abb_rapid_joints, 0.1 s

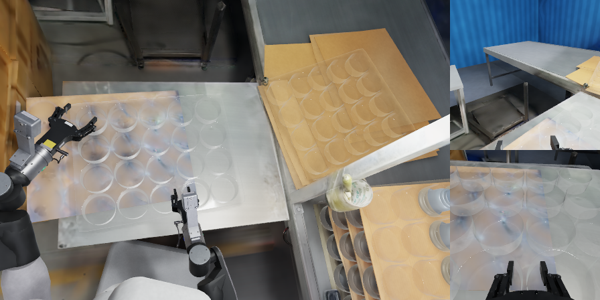R joints -21 10 -32 -120 3 36 -13, 375 -1 70, 79 33 -51, 38 -92 0, 38. L joints 6 13 -31 -127 -6 47 -44, 467 324 287, 93 -26 -25, -27 -96 -1, 70. Camera 148 48 1087, 37 -15 -92, 18 -96 23
T_ROB_R: MoveAbsJ [-21.5,10.3,-32.1,-119.6,2.6,35.5,-13.3], vmax, fine, tool0;
T_ROB_R: g_MoveTo 37.6;
T_ROB_L: MoveAbsJ [6.3,13.2,-30.6,-126.7,-6.1,46.9,-43.8], vmax, fine, tool0;
T_ROB_L: g_MoveTo 70.4;

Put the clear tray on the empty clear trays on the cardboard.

T_ROB_R: MoveAbsJ [-21.2,9.7,-32.6,-118.4,2.3,34.9,-13.6], vmax, fine, tool0;
T_ROB_R: g_MoveTo 36.4;
